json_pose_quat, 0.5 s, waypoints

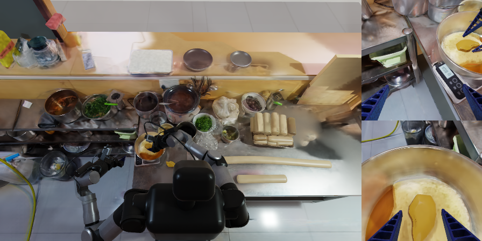R 432 233 85, 10 73 -67, 99 -13 0, 55. L 340 414 175, 75 -32 -58, -38 -92 2, 103. Camera -88 37 1372, 49 -2 -87, 0 -100 2
{"right": {"position": [0.432, 0.233, 0.085], "rotation": [0.266, -0.687, -0.602, -0.306], "gripper": 0.055}, "left": {"position": [0.340, 0.414, 0.175], "rotation": [0.098, 0.873, -0.170, 0.447], "gripper": 0.103}}

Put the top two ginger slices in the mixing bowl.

{"right": {"position": [0.434, 0.213, 0.109], "rotation": [0.263, -0.689, -0.601, -0.308], "gripper": 0.056}, "left": {"position": [0.341, 0.412, 0.175], "rotation": [0.097, 0.873, -0.174, 0.445]}}
